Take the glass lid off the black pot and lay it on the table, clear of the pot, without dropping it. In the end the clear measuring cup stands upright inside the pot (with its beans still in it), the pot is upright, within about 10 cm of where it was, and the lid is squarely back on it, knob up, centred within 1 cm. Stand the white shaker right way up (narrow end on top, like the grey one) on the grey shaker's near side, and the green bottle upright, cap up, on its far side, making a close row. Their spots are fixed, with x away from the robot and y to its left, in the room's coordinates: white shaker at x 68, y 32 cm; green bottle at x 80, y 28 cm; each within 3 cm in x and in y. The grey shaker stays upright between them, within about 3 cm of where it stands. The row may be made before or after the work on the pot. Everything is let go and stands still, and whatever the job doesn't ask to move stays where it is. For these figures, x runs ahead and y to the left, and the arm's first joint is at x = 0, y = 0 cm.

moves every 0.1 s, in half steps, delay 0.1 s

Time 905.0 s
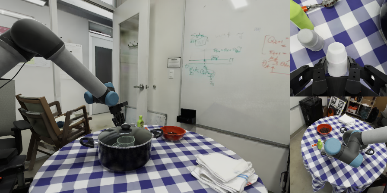C507 R464583470541591491479500402039

R494498532484500431490
R490504533487500439490
R491512529490500455490
R492512524492498467490
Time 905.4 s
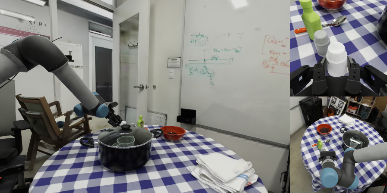C507 R464583476574565484479499402039

R496510514497500484490
R498510507500500494490
R498504501
hold
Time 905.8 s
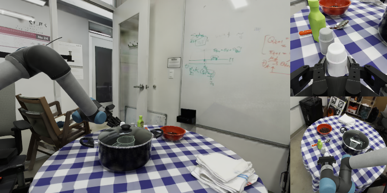C507 R463585478581556482479499402039

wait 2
R498502501
R500504500
R500504500
hold
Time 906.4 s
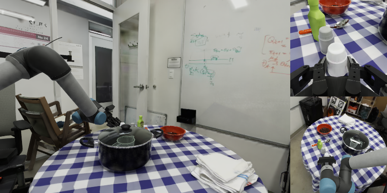C507 R463586478581556482479500402039

R498500501499500498515
R500500500499500498515
R494496502500500500515
R492490503500500500512
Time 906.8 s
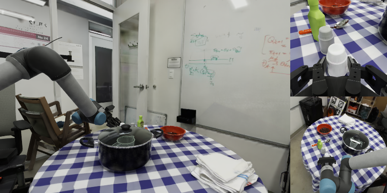C507 R463586478581556482479500402048

R480472505
R472458506501500502500
R465434508502500512500
R465420508505500521500
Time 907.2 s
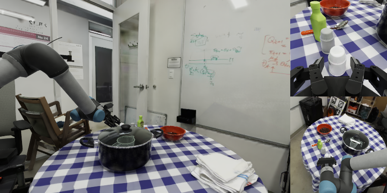C507 R459582479580557482479499402054

R475414507506500530500
R482420504509500533500
R492440501507500527500
R496456501507500519500
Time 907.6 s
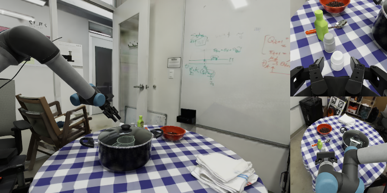C507 R455569480568571485479499402054

R500476500503500508500
R503484501
R502490499
R502492499
